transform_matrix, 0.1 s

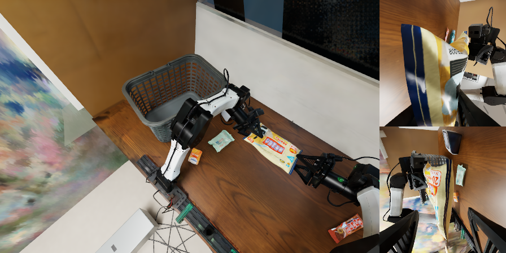R 396 -88 213, 4 96 -28, 0 -28 -96, 69. L 388 85 211, 0 -91 -41, 2 -41 91, 35. Camera -44 64 819, 38 36 -85, 69 -72 0
right matrix: 0.999 0.005 0.036 0.396 -0.033 -0.280 0.959 -0.088 0.015 -0.960 -0.280 0.213; gripper: 0.069
left matrix: 1.000 0.023 -0.003 0.388 0.007 -0.406 -0.914 0.085 -0.022 0.914 -0.406 0.211; gripper: 0.035

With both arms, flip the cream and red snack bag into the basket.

right matrix: 0.999 -0.042 0.006 0.392 -0.016 -0.239 0.971 -0.075 -0.039 -0.970 -0.240 0.202
left matrix: 1.000 0.023 -0.002 0.388 0.007 -0.407 -0.913 0.085 -0.022 0.913 -0.407 0.211; gripper: 0.000
